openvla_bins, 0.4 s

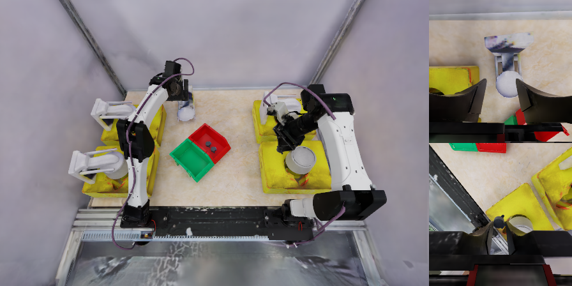R 248 11 688, -43 33 84, 59 -60 54, 30. L -185 -229 957, -1 -18 98, 100 -1 1, 68. Camera 857, -3 -49 -87

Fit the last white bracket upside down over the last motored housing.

188 131 121 145 170 189 0 140 130 154 139 127 127 205
